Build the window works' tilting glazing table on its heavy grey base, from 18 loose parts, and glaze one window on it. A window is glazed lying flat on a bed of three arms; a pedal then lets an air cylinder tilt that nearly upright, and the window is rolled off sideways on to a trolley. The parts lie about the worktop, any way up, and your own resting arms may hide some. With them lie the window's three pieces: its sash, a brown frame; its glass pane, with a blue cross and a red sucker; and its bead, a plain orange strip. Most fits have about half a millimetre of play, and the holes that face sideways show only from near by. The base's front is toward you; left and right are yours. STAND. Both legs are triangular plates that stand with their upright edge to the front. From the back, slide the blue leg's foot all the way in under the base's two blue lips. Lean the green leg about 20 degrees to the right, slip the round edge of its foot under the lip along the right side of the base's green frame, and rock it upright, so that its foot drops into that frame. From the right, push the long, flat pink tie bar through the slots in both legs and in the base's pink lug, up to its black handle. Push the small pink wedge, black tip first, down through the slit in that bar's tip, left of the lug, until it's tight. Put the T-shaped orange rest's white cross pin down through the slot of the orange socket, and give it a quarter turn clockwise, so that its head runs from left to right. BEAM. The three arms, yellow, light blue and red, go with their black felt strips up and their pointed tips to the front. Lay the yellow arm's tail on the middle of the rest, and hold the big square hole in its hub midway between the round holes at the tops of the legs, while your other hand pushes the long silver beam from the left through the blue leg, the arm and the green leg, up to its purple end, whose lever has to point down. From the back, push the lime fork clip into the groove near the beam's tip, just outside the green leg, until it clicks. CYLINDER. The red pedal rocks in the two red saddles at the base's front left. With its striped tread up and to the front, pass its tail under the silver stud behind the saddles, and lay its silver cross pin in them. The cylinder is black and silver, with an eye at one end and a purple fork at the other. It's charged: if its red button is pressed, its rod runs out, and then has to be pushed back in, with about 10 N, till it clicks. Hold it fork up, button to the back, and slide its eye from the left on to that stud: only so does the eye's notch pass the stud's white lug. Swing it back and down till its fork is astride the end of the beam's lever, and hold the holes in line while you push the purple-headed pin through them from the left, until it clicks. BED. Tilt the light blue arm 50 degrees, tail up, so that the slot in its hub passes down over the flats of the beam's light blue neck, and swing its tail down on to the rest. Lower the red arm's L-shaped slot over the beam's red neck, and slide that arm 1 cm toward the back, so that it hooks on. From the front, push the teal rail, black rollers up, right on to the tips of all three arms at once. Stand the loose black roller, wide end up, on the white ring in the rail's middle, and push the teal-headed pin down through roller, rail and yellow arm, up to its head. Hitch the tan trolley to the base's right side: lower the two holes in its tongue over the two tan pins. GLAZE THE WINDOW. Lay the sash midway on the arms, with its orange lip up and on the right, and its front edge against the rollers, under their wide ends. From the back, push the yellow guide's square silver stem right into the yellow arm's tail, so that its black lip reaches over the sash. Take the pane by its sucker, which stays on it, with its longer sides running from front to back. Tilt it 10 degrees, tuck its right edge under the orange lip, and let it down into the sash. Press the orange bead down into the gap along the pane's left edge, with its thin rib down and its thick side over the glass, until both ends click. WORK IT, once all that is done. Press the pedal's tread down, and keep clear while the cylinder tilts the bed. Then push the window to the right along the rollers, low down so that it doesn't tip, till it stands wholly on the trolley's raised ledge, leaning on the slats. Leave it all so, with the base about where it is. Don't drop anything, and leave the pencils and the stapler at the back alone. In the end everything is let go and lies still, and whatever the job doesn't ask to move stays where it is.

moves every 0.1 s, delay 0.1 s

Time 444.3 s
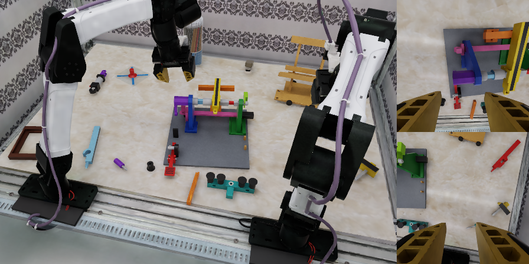C543 R569626411503591542600499495035 L477639456515598511598486489052

L483501543503505502500
L480502544503505501500
L479503542503505502500
L478503542503505501500
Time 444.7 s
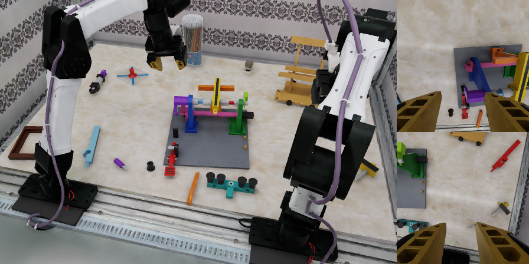C543 R569626411503591542600499495035 L470638469515598514598487488052

L478504542503505501500
L477506541503505502500
L476507541503505502500
L475508540504505502500
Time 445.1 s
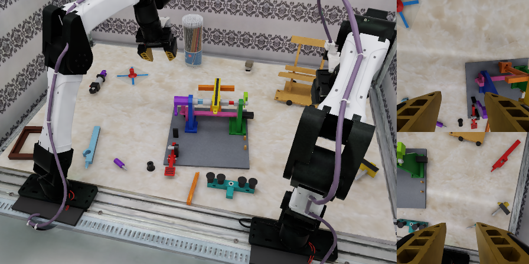C543 R569626411503591542600499495035 L462638481514597517598488486052

L473508540504505502500
L472508540504505501500
L471508541505504501500
L471509540505504501500
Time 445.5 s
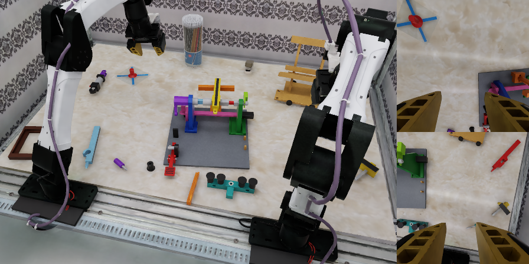C543 R569626411503591542600499495035 L453640490512598519598491486052

L471510541506505501500
L471510543507505501500
L470511542507505501500
L469512541507504501500
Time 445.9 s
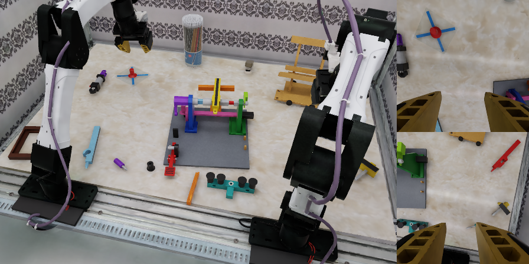C543 R569626411503591542600499495035 L441643499510597521599493485052

L468513540507504501500
L468513540507504501500
L467515538507504502500
L465517537507504502500
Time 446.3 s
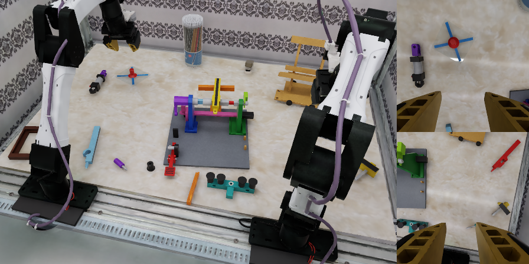C543 R569626411503591542600499495035 L429646507508597523599496484052

L465518535507504502500
L463523533506504502500
L462529529504503502500
L464533526503503503500
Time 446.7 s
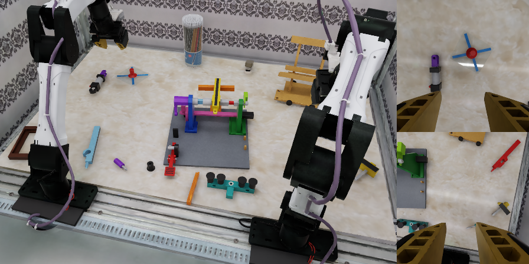C543 R569626411503591542600499495035 L419648513506596528599498484052

L465537522503503502500
L467538519503503502500
L475531516503503502500
L479527514503502501500
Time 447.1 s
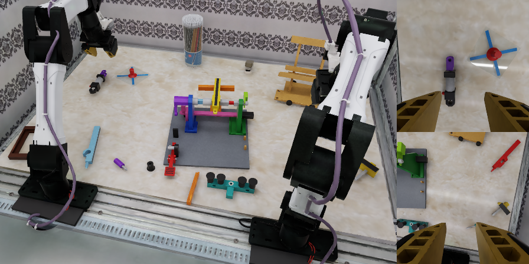C543 R569626411503591542600499495035 L407659516504596527599500485052

L484527512503502501500
L487526508
L488523506501502501500
L490518507
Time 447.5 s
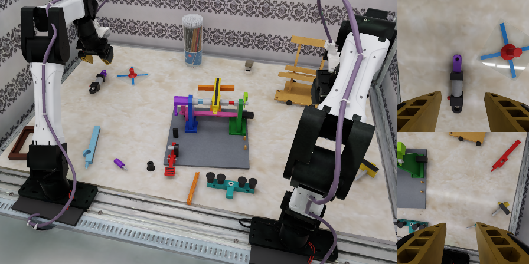C543 R569626411503591542600499495035 L404666515503597525599501484052

L491516507502502500500
L492516505
L492512506
L493512505
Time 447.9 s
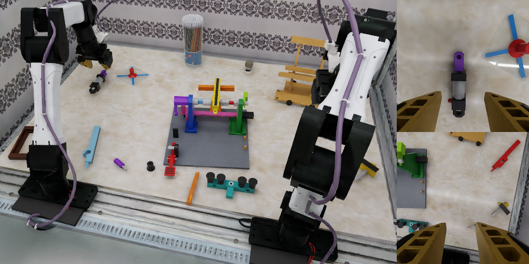C543 R569626411503591542600499495035 L403670514503597524599501484052

L494507506503501500500
L495505507503501500500
L495504507504501500500
L495504506504501500500
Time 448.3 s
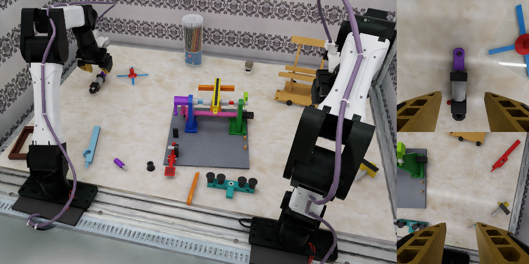C543 R569626411503591542600499495035 L403673513503597523599501484052

L495503506503501500500
L495497509504501500500
L495495510505501500500
L495495510505501500500
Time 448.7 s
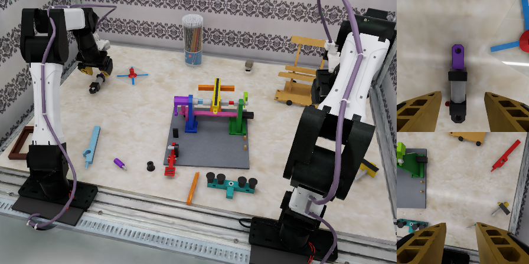C543 R569626411503591542600499495035 L403675512503598522599501484052

L495495510505501500500
L496496508504501500500
L497496506
L500497503
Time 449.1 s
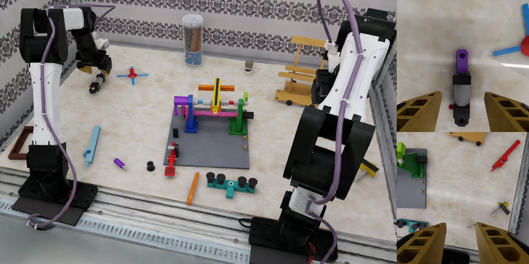C543 R569626411503591542600499495035 L401674514503597525599502483052

L501497502
L501498501
L501498500
L500498500
hold
hold
L500498500
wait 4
L500504502
L500510504500499499500
L500514506
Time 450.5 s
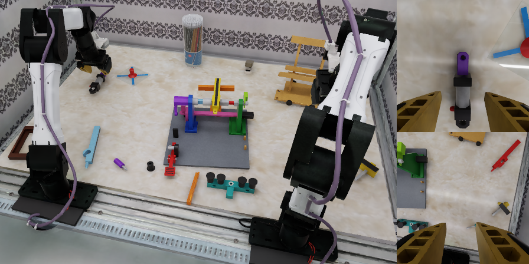C543 R569626411503591542600499495035 L401674515503597526598501482052

L500518507
L500519505
L500522503497499499500
L500525502496499499500
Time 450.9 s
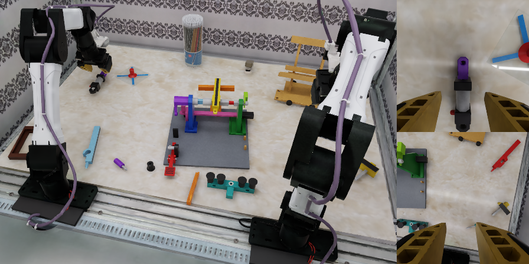C543 R569626411503591542600499495035 L402673516504596528598501482052

L500525502496499499500
L500528502496499499500
L500530502496499500500
L500529502496499500500
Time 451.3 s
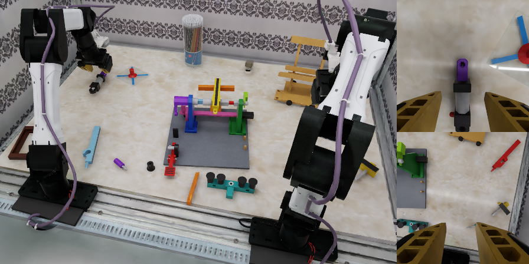C543 R569626411503591542600499495035 L402674517504596529598501482052

L500531501495499500500
L500533500495499500500
L500531500495499500500
L500528500495499500500
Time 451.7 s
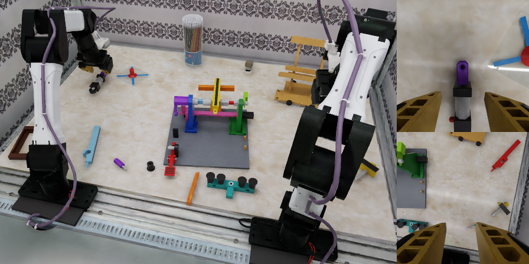C543 R569626411503591542600499495035 L402676518504596529598501482052

L500526499495499500500
L500526499495499500500
L500525499496499500500
L500525499496499500500
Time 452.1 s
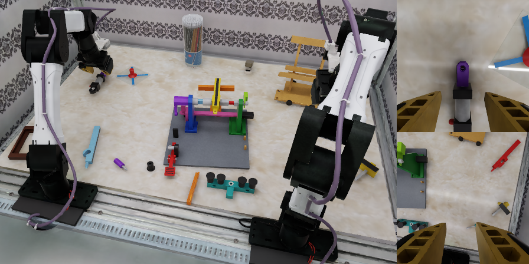C543 R569626411503591542600499495035 L402677518504596529598501482052

L500522498496499500500
L500514498497499500500
L500505499
hold
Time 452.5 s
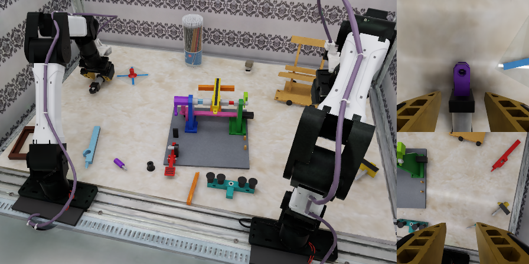C543 R569626411503591542600499495035 L402683517504597525598500482052

hold
hold
hold
hold
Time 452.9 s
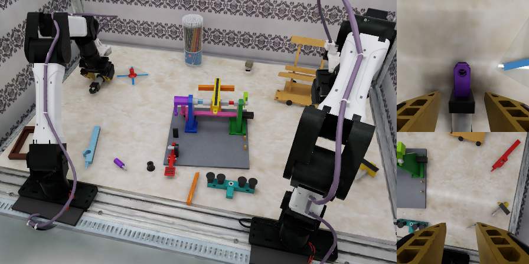C543 R569626411503591542600499495035 L402683517504597525599500483052

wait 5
L500498501500500500460
L501498500500500500460
L501499500500500500467
L501499500500500500475
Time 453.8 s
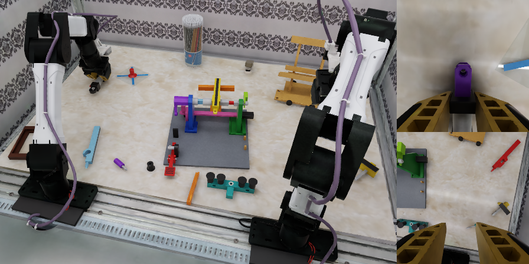C543 R569626411503591542600499495035 L402683517504597525599500483026

L500499500500500500475
L500499500500500500475
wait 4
R496499509501502500520 L500490499
R491499519503504500520 L500480499
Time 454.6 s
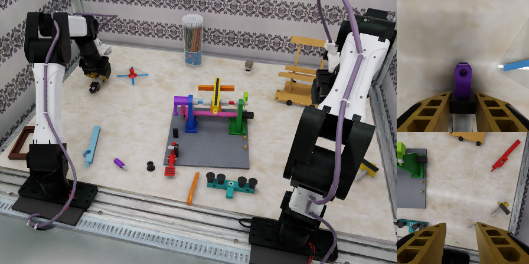C543 R569626411503591542600499495045 L402682518504597525599500483026

R486497532507508501511 L500476498
R486495542511514501500 L500475496
R490495543512516502500 L500478493
R488495544513518503500 L505480492499500499490
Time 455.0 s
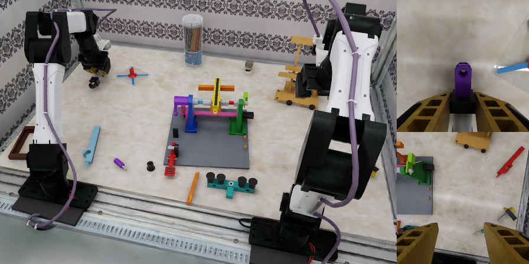C543 R562625418503589546600500492055 L402678519504596526599500483026

R484494544514518505500 L511480493500499498490
R479493545515517506500 L515479494501498497490
R475492542515516508500 L524474494502497494490
R472492540515515509500 L534469494503496492490
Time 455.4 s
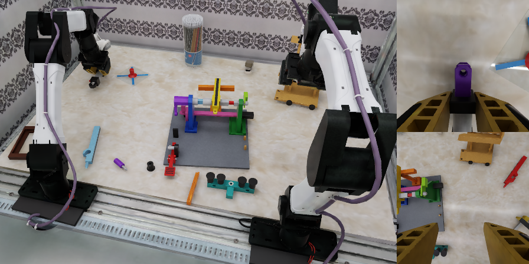C543 R553623429505583555598507481055 L403678518505597524599499486026

R470492537515513509500 L541465494503496490490
R468492534514512510500 L544461491503495488490
R466491532514512511500 L546461490503494487490
R465490531514512512500 L546460488503492487490
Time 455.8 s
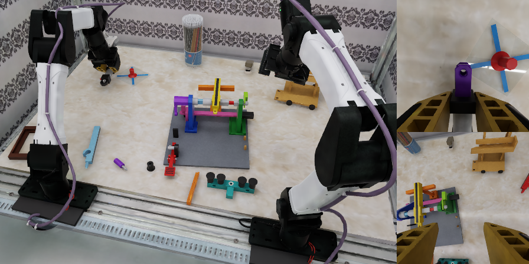C543 R542622436502579562596516476055 L414673517511596525599492489026

R477492525512510509500 L533467490502494490490
R476492522511509510500 L533469487501495489490
R471492520511509511500 L534472484499495489490
R460491520512507513500 L539469481499494488490
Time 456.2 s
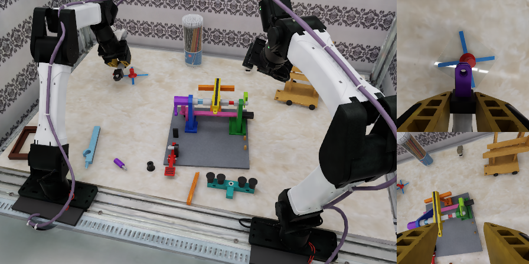C543 R531619440498573569592528472055 L426667515519594527598482496026

R458491518512507514500 L545466478499495487490
R459491516511508514500 L547464475499496487490
R460490515511507515500 L544466474498495487490
R463491513510507514500 L540470471496495487490
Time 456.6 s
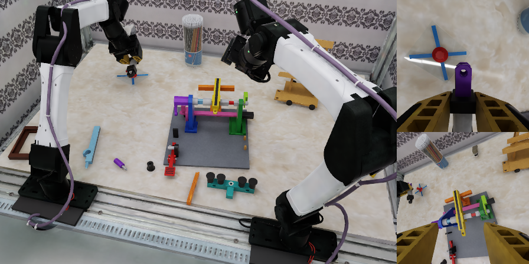C543 R517618441491567573587541473055 L440659512528592528596471500026

R467492511509506513500 L539472470495495487490
R469493509508505512500 L538473469494496487490
R473494508507505511500 L538472467494496488490
R476494507506505510500 L537471465494496488490
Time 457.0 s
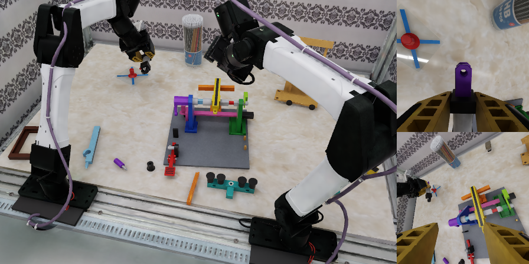C543 R507616441485563577582551474055 L452654506536590526592461505026

R478495507506504509500 L536470464494497488490
R480495507505504508500 L535470463493497487490
R482496507505503508500 L534471463493497487490
R483496506505503507500 L533473461492497488490
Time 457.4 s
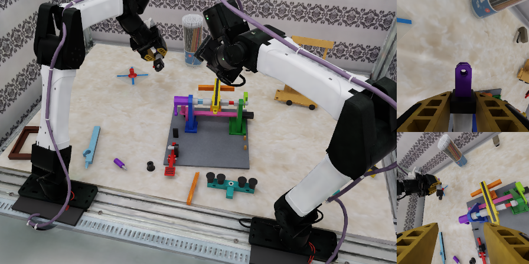C543 R502616440482560578579556475055 L462648499543587524588454510026

R485496506505503507500 L532472460491497488490
R486496506505503506500 L531471459491498488490
R487497506504503506500 L529471458491498489490
R488497507504503505500 L527472457490498489490
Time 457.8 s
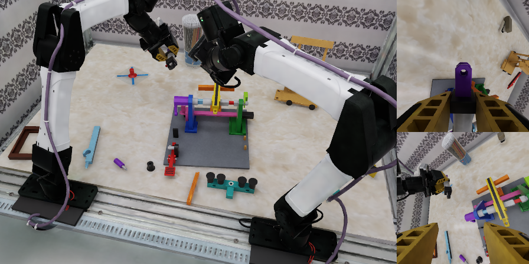C543 R498615439479558579575561475055 L474641489552583519582445516026

R489498507504503505500 L526472455490499489490
R490498507504503505500 L524473456490499490490
R492497507504503504500 L523473455490500491490
R493498507503502503500 L522473455490500491490
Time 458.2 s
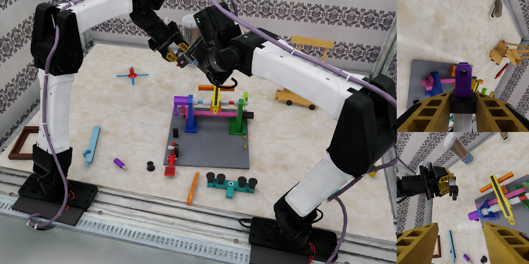C543 R496614439478557579573563475055 L483635479558580513577440522026

R495498507503502502500 L515478463492500492490
R495498507503502502500 L512478465493500493490
R495498507503502502500 L509480468494501494490
R495498507503502502500 L507483472495501495490
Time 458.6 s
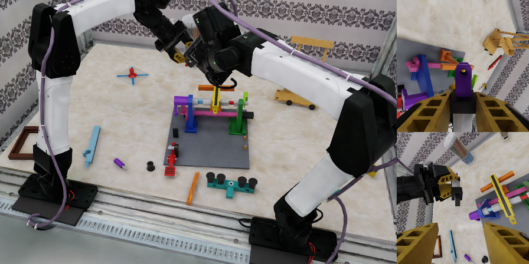C543 R496614439478557579573563475055 L488630471562578508574438527026

R496498506503501502500 L506484473495502495490
R497498504 L504485474495502495490
R499499502 L503486476496502495490
L503487476496502496490
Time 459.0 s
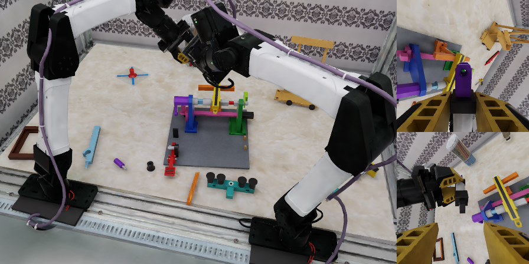C543 R494614441478554581572565475055 L491628467565576505572437530026

L503486478497502496490
L502487479497502496490
L501487481498502496490
L500487481498502496490
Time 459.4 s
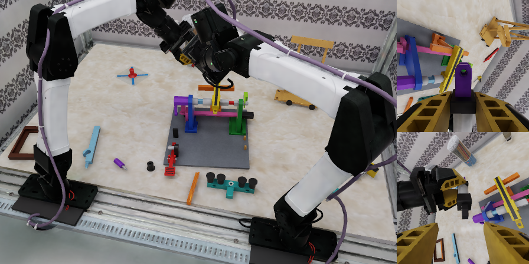C543 R494614441478554581571566476055 L492627464566575503571437531026

L500487481498502496490
L500488482498502497490
L500489484499503497490
L499490486499503497490
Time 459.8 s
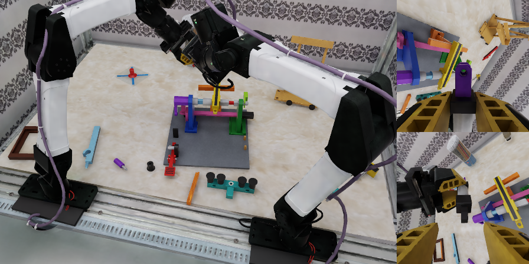C543 R494614441478554581572565476055 L493626462566575502570437532026

L498490487499502497490
L498490487499502497490
L498490487500502497490
L498491489500502498490
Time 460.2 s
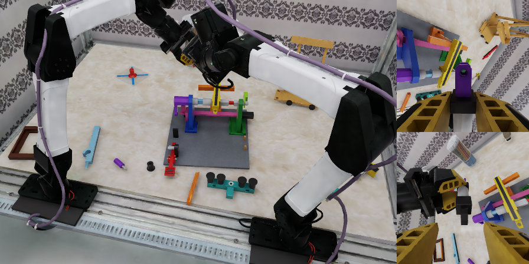C543 R494614441478554581572565476055 L493625461567574501570436533026

L500494493
L500499497
L500503499
L500503500
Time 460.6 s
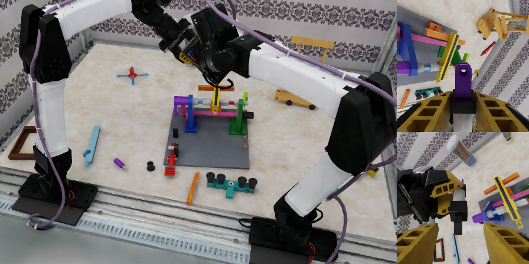C543 R494614441478554581572565476055 L493623459568573501569435531026

L500503500
L500502501
L500502501
L500502501
L500502501
L500502501
L500502501
R498502506 L500502501
R496505511 L500502501
R496505511500499500500
R493506514
R493505516502498501500
R493504516502498501500
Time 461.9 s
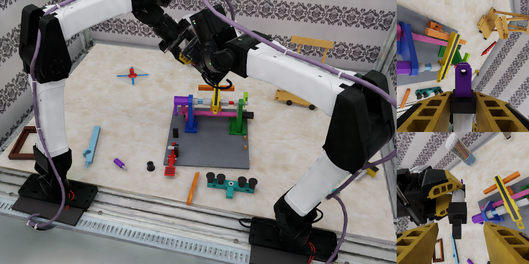C543 R494616443478555581572565475055 L492623459568573501569435532026

R493505515502498500500
R493505515
R494505514
R495505514
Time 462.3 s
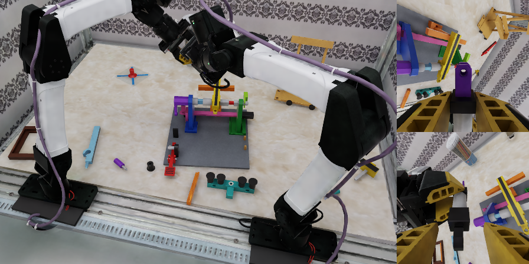C543 R493617445478555581571566475055 L492623459568573501569435532026

R495505513
R495504511
R496503509
R496503508
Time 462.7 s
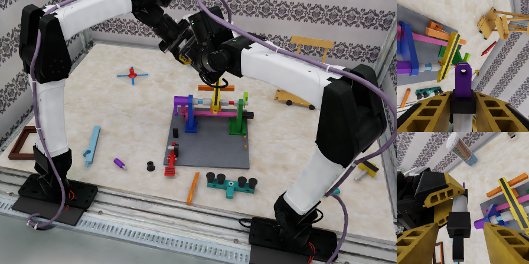C543 R492618447477554581571566476055 L492623459568573501569435532026

R497503508
R497503507
R497503507
R498502506
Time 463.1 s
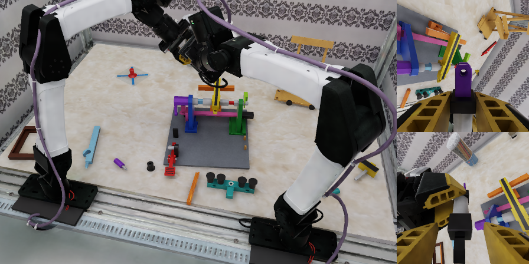C543 R492618448477554581572566476055 L492623459568573501569435532026

R498501503
R499499502
hold
hold
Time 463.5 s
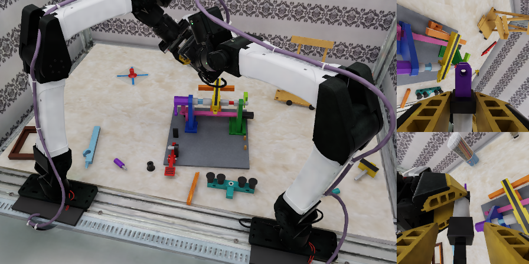C543 R491619449477553581572566477055 L492623459568573501569435532026

hold
hold
R500500500500500500460
R500500500500500500460
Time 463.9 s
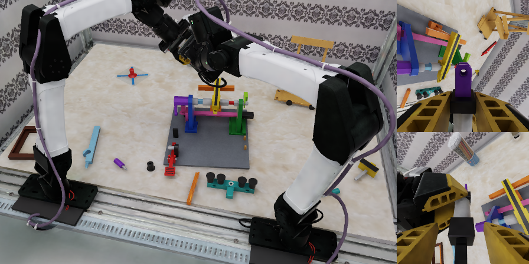C543 R491619449477553581572566478036 L492623459568573501569435532026

R500500499500500500464
R500500500500500500475
R500500500500500500475
R500500500500500500475
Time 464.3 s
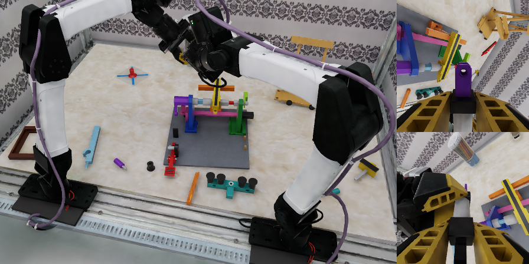C543 R491619449477553581572566477026 L492623459568573501569435532026

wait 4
L500500500500500500514
L500498500500500500512
L500499500500500500511
hold
hold
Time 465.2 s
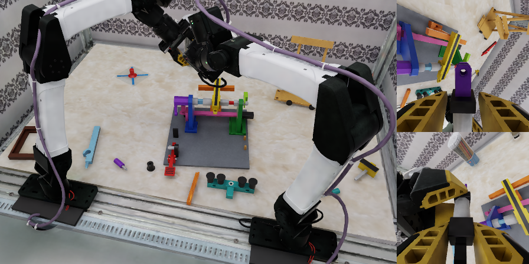C543 R491619449477554581572566477026 L492623459568573501569435532037

hold
L493492500
L486485500
L480479497
L475471496500501500500
L478468497
L482466498501502498500
